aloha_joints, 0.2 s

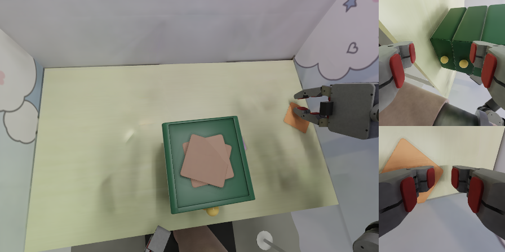R joints -78 105 -99 114 -17 -99 89, 506 -422 35, 47 1 -88, 88 2 47, 38. L joints -94 -93 -74 -92 27 147 121, 139 136 91, 75 -50 -44, 36 -24 90, 106. Camera 285 102 629, 26 -14 -95, -11 -99 12
[-1.641, -1.631, -1.287, -1.610, 0.480, 2.567, 2.120, 1.00, -1.367, 1.838, -1.727, 1.984, -0.297, -1.722, 1.560, 0.36]

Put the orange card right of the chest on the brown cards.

[-1.637, -1.632, -1.286, -1.611, 0.481, 2.563, 2.118, 1.00, -1.369, 1.839, -1.727, 1.975, -0.299, -1.714, 1.563, 0.35]
